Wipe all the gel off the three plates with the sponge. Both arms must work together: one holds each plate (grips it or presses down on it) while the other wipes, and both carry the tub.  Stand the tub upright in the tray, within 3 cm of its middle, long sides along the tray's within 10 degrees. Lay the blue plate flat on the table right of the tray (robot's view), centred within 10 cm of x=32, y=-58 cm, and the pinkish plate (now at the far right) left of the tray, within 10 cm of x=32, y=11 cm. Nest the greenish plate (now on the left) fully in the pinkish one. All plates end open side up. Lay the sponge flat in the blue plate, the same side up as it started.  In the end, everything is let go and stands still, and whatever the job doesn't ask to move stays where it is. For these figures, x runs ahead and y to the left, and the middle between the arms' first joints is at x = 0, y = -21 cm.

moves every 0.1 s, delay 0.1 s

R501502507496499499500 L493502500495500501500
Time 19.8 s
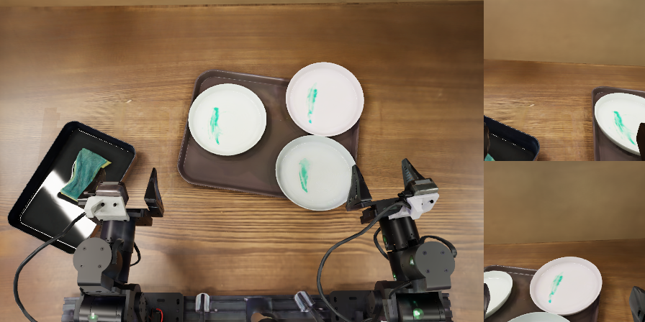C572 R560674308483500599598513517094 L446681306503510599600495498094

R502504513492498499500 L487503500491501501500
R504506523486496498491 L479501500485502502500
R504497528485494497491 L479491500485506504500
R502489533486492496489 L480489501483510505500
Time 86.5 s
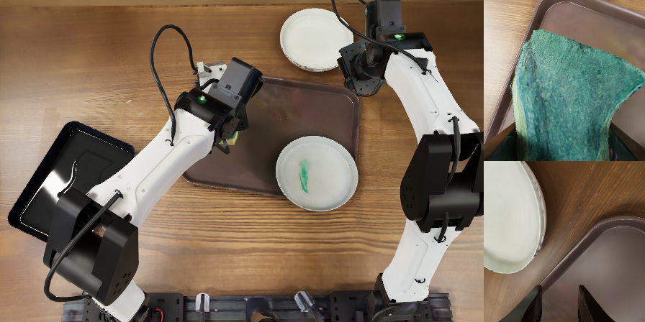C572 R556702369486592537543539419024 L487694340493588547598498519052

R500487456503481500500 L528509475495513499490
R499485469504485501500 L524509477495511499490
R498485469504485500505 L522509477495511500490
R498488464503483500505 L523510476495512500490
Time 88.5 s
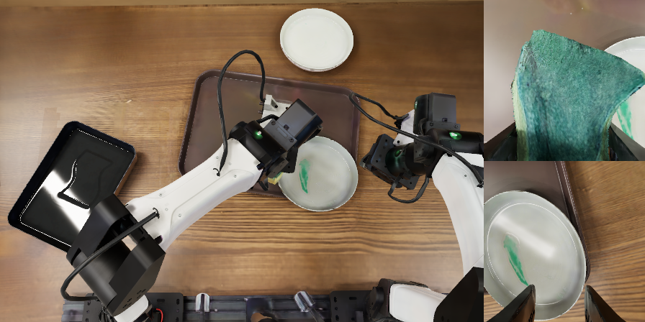C572 R563701314473594520586533460033 L514698322509592538599497483052

R493506489500494503500 L511506490497506500490
R493508491500495503500 L510505491497505500490
R493509493500496503500 L509505491497504500490
R493509494500497503500 L509505491497504499490
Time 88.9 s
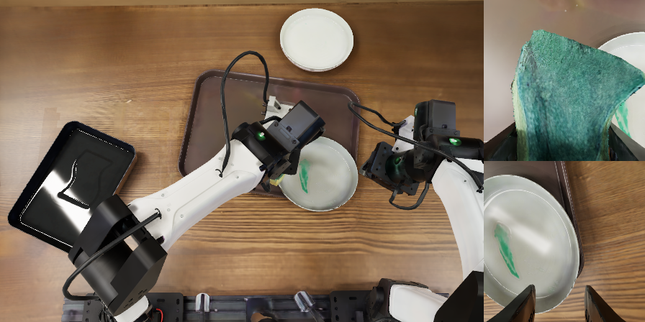C572 R563703311473595518587532464033 L515698321510592538598497482052

R493509495499497503500 L509506491498504499490
R493510494498497503500 L507505493498504500490
R493508495499497503500 L504505495498503500490
R493505495499498503500 L501504498
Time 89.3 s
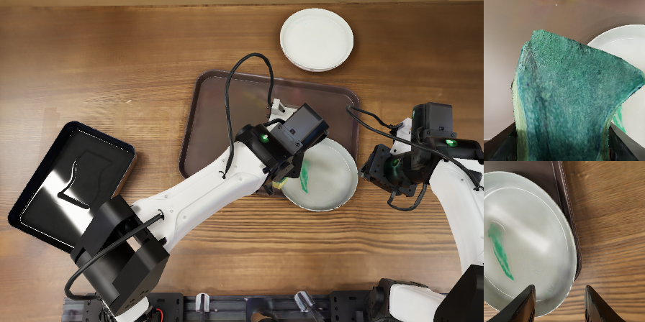C572 R563705311473595517588532464033 L517699319511593536598497479052

R493502495500498503500
R493502496500498503500
R493501496500498503500
R493501496500498503500
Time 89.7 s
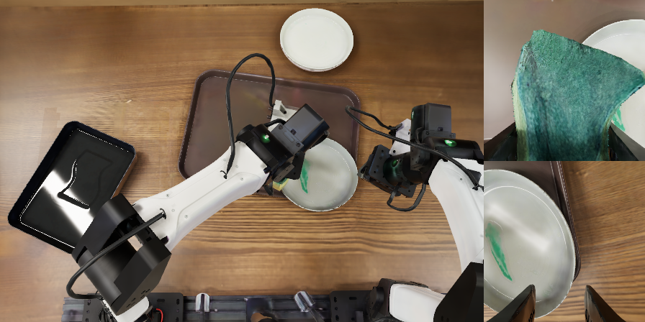C572 R563706311472595516588532464033 L517699319512593535597496477052

R494500496500498503500
R495500498
R497499499
R498498500
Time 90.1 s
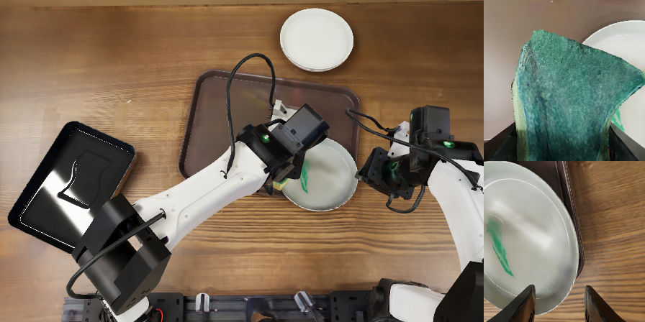C572 R562706310470594515587534464033 L517699319512593535597496477052

hold
hold
hold
hold
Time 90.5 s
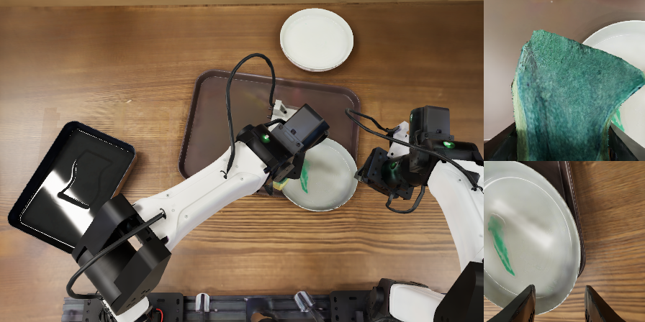C572 R562706309469594515587534465033 L517699319512593535597496477052

hold
hold
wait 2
R501510500497500500500 L513500501
R501521499494500501500 L526501503
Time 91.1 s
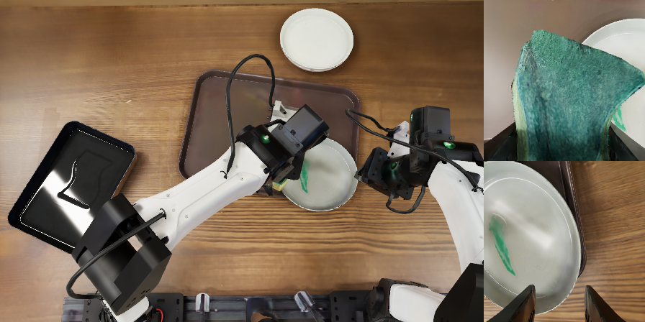C572 R562706310469594516587534465033 L517700319512593535597496477052

R500528498491500502500 L537505505
R499529495489500502500 L538505505
R498523496491500502500 L531504506502497499490
R498519497493500502500 L525502506502496499490
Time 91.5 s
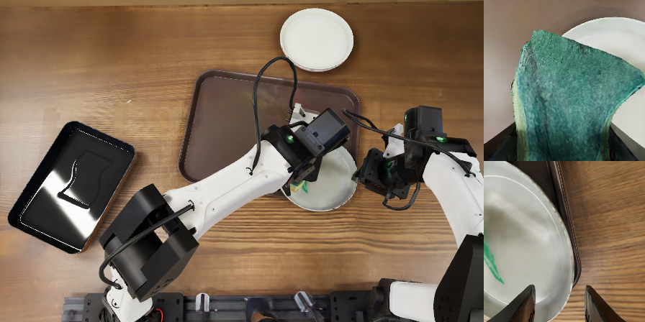C572 R562713310468594509587533463033 L527704319512594533597496475052

R499514497495500501500 L518498507503496499490
R498513497495500501500 L513500506503497499490
R498513497495500501500 L510502505502497500490
R498513497495500501500 L509504505502497500490
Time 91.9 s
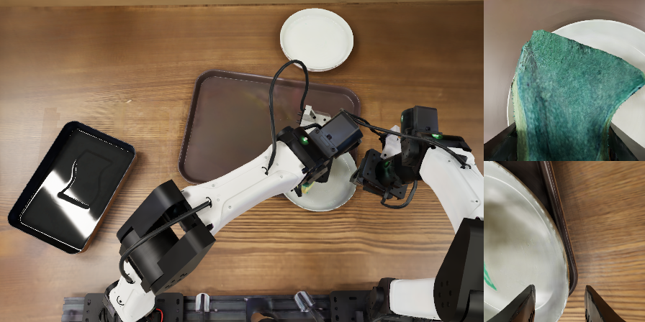C572 R562716310468594506587532462033 L531706319512594533597497476052

R498512497495500501500 L510504505503497499490
R497511497496500501500 L510502505503498499490
R497511497496501501500 L508503504503498499490
R497511497495501501500 L506506503
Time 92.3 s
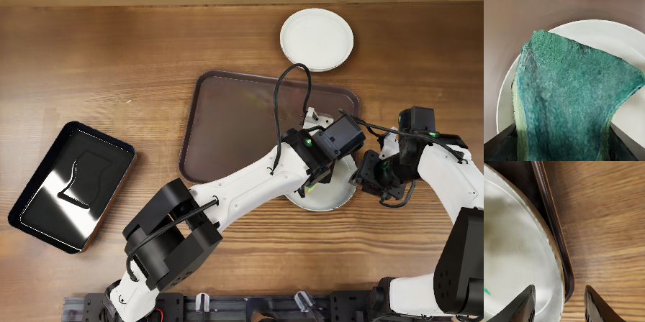C572 R561718310468594504587531461033 L533708319512593534597496476052

R497511496495500501500 L505505502
R497509497496500501500 L502505501
R497506498 L500505500
R497505498 L500504501
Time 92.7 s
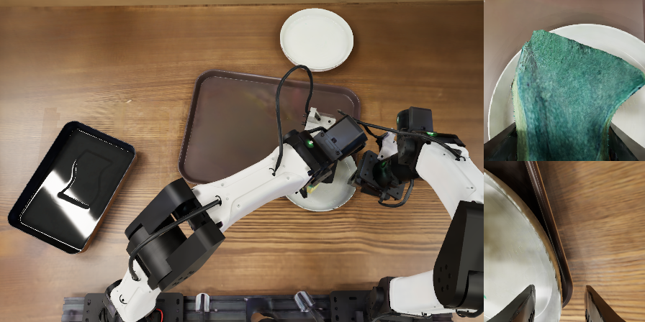C572 R561719309467594502587531461033 L535709320513593535597495476052

R497505498 L500504501
R498504498 L500504501
R499503499 L500503501
hold
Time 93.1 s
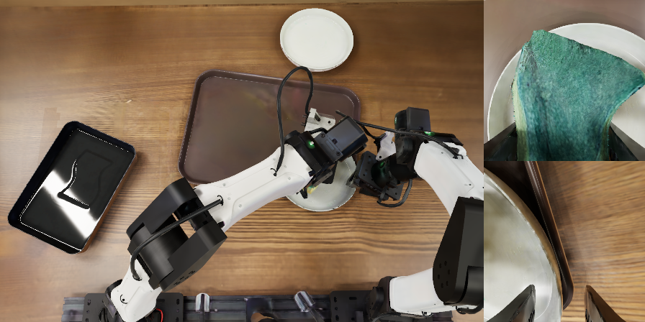C572 R561720309467594501587531461033 L534709320512593535597496477052

hold
hold
hold
hold
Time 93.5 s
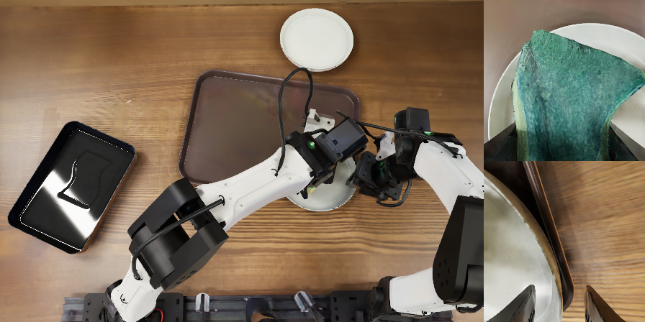C572 R561721309467594500586531460033 L534710320511593536597497478052

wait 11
R500500500500500500468
R500499500500500500468
R500500500500500500489
hold
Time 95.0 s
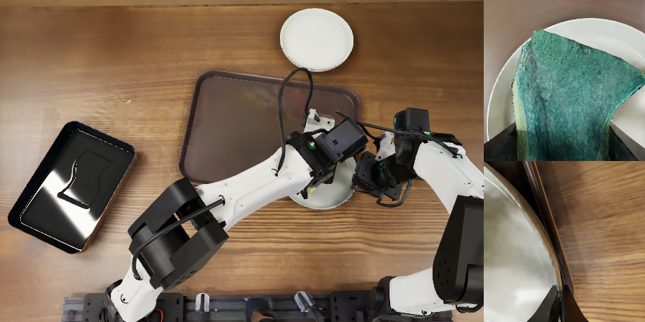C572 R561721309466594500586531460003 L534710320511593536597497478052

hold
hold
L502511498
L504522496
L501532492
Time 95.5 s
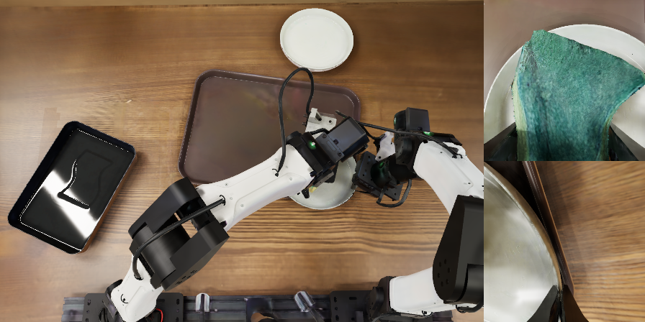C572 R561721309466594500586531460003 L536710321514592537597495477052

L495540488497499504490
L492534503496499505490
L493524521497499504490
L495512521498499502490
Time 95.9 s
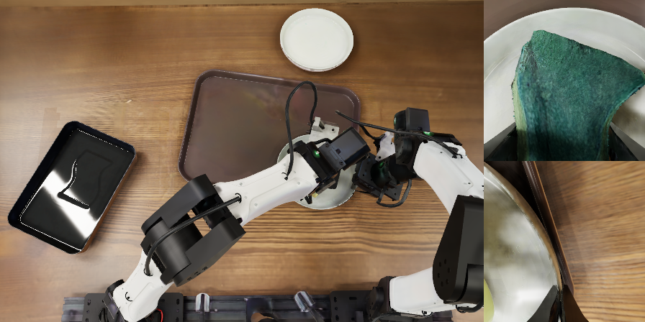C572 R561721309467594500586531460003 L539719320513592536597495476052

L485503510
L474504494
L475502476
L475499463497500503490
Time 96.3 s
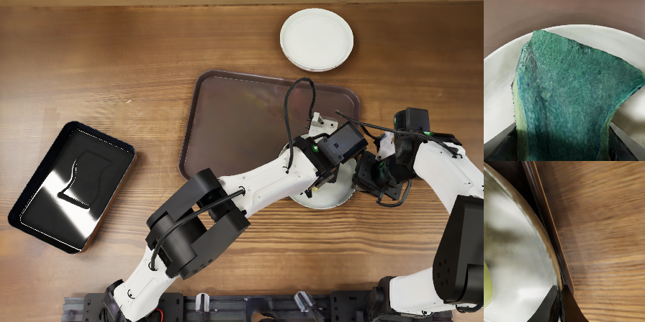C572 R561721309467594501586531460003 L538720323514592538597494477052

L489501463497500503490
L503501465498500503490
L511503480497499502490
L515504495497498501490
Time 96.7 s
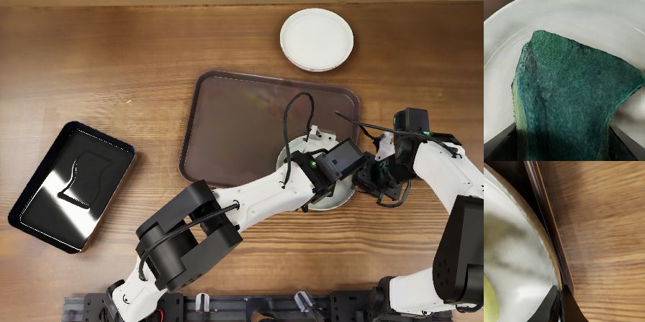C572 R561721309467594500587531461003 L537719315512592538597497476052

L512507515497498500490
L506510527497499500490
L491508528
L478509528497500501490
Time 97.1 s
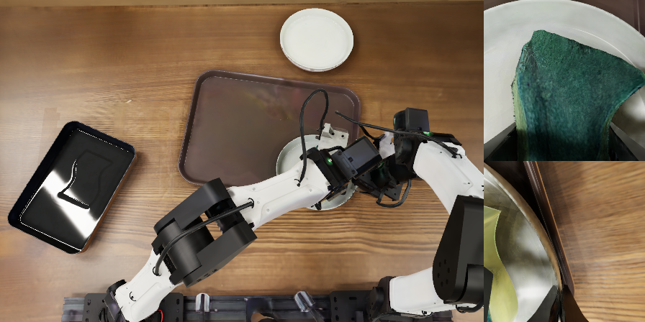C572 R560721309467594500586531460003 L543719319513592538597496477052

L468507513497500502490
L466507496498501503490
L470505474497501503490
L473503462496501504490
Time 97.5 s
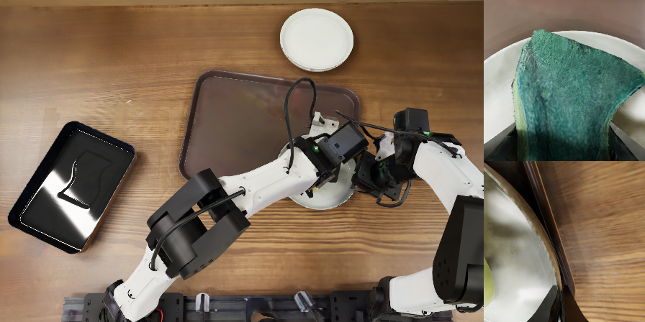C572 R560721309466594500586531459003 L539720323515591538597494477052

L488504462496500504490
L501504464497500503490
L510505478497499503490
L514506493496499502490
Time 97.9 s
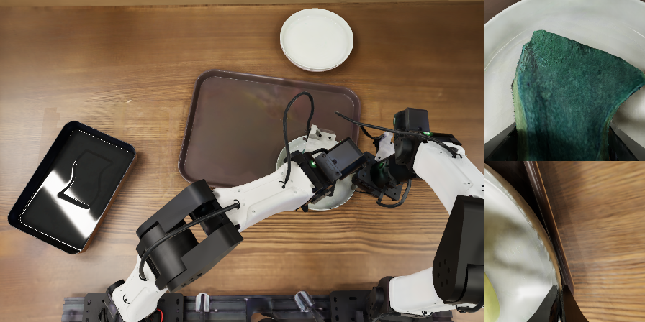C572 R561721309467594500587530461003 L537719316513591539597497476052

L511508513496498501490
L506511527497499500490
L491507513
L475504499497499501490
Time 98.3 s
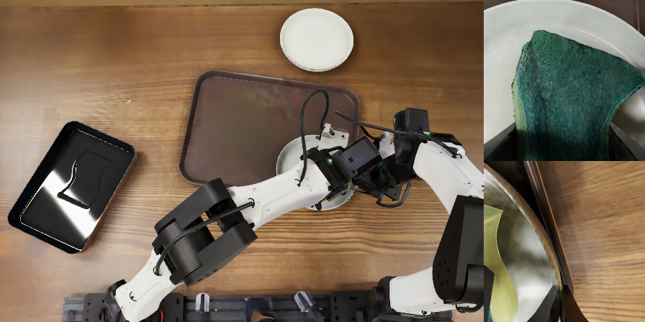C572 R561721309467594500587531461003 L543720318513592538597496477052

L472497494497500502490
L472489495497500504490
L475483500497500503490
L480478504
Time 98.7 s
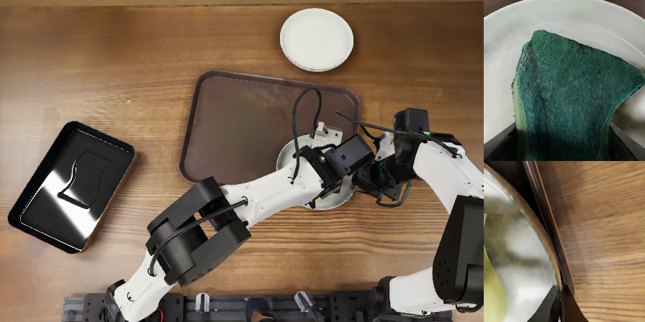C572 R560721309467594500586531460003 L539719318512592537597497477052

L484474506
L488473506
L491475505
L493475506501500497490
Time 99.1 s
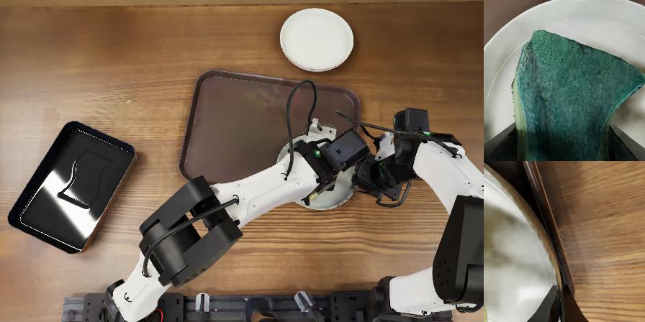C572 R560721309467594500586531460003 L536717318509593535597499477052

L494474507501500497490
L494473507501500497490
L494472508501500496490
L494473507501500496490
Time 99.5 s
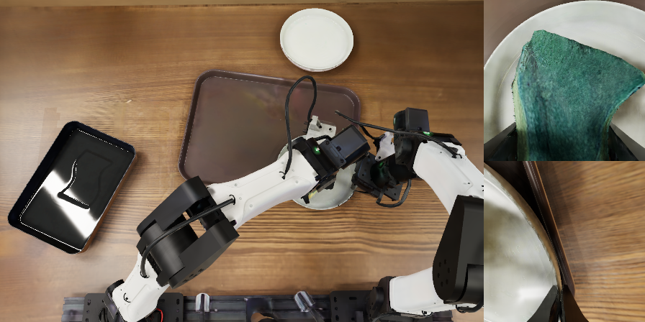C572 R560721309467594500586531460003 L535714318508593535597500477052

L494476507501500496490
L495479506501500497490
L495481505501500497490
L495482505501500497490
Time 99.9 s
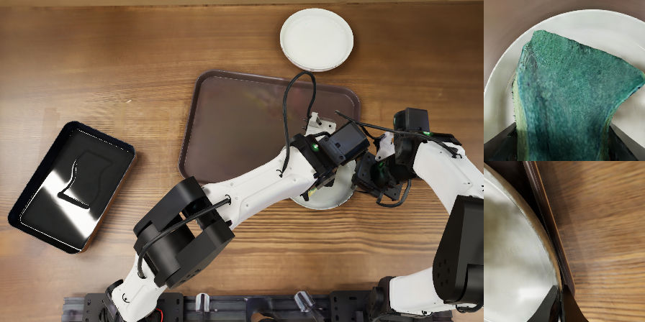C572 R560721309467594500586531460003 L535712319509593535597499477052

L495483504501500497490
L495483504501500497490
L495486503
L497493501
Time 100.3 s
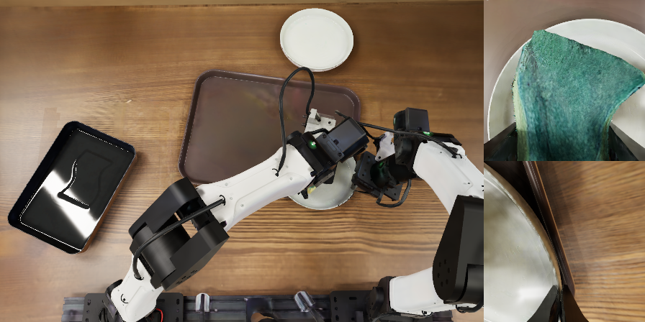C572 R560721309467594500586531460003 L534709320511593536597497477052

L498500499
L498504498
L498503499
L499503499
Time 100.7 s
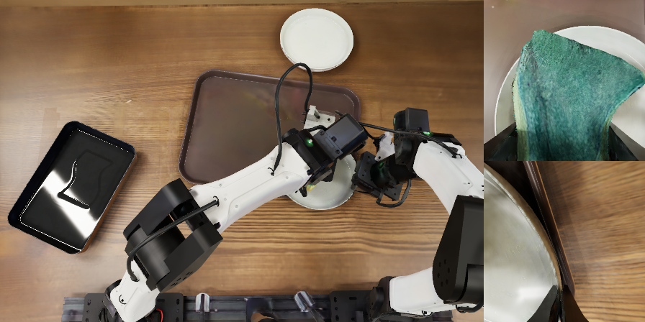C572 R560721309467594500586531460003 L534707320512592536597496477052

L498503499
L498503499
L498503499
L498503499
L498503499
L498503499
L499503499
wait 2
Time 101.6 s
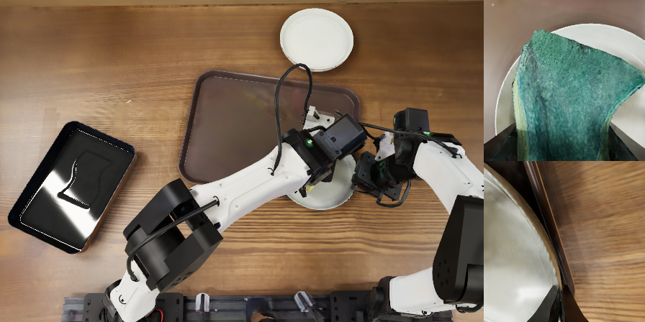C572 R560721309467594500586531460003 L534707320512593536597497477052

hold
L501508499
L503515497
L505523496
L507529494
L508532492
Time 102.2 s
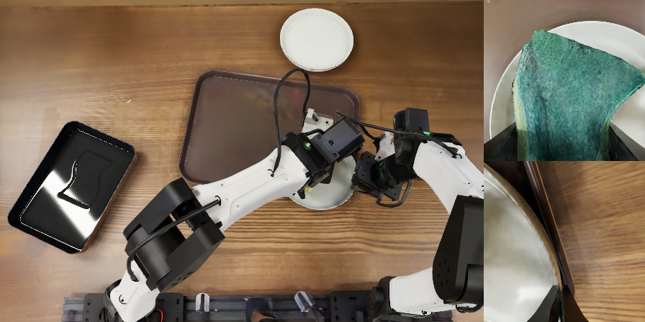C572 R560721309467594500586531460003 L534710320513592537597495477052

L506535491498499502490
L505527491498499502523
L505518492498500502523
L505512493499500502519
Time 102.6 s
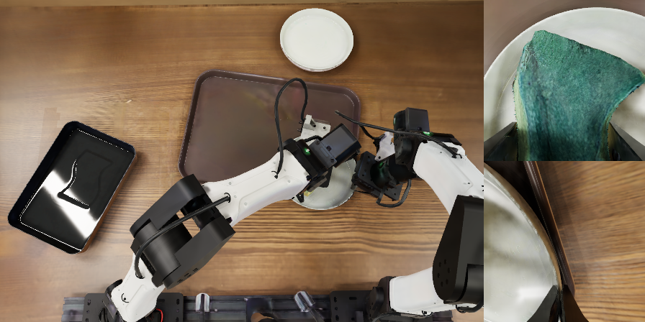C572 R560721309467594500586531460003 L534716320513592536597495478064

L505512494
L505512494
L505511495
L504497497
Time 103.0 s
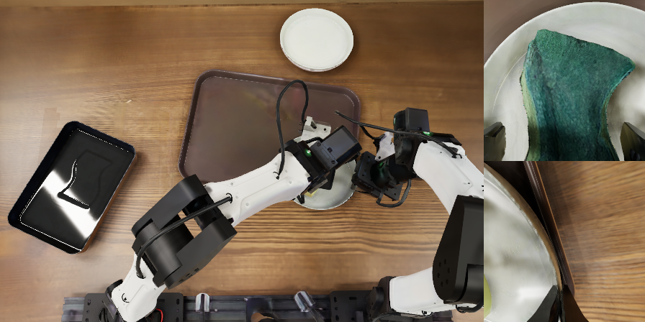C572 R560721309467594500586531460003 L534718319512593535597496478073

L503480502
L501463509
L501450515503499497500
L499446516504500496500
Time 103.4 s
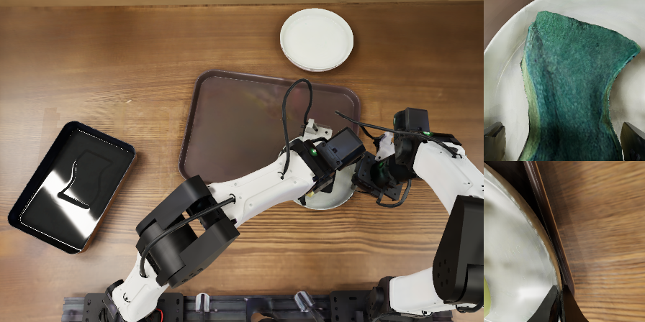C572 R560721309467594500586531460003 L533716317507595532597500477073

R501487504506500499499 L486439515505497494500
R501474507511500499499 L471433515505494494500
R506465508513501499499 L460445511505491494496
R511465505510501499499 L458462505505490494500
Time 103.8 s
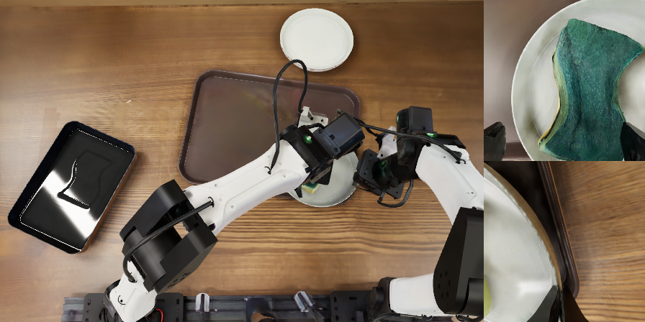C572 R561716310468594506587532462003 L528703318507594533598499481073

R515468505507502499499 L454482496503489497500
R513475509507501499499 L465492497502491498500
R523483511506502499499 L465491498502490498500
R534492510504502499499 L461489498503489497500
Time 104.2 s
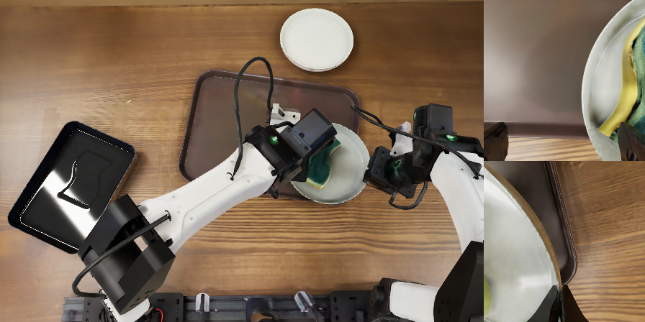C572 R564708310469594512586534462003 L516699316506594534599498489070

R543496510503503499499 L453488497503487498500
R532499508 L464487500504489497500
R532500507502500500499 L465489499504489498493
R535500507501501500499 L461491497503488498493
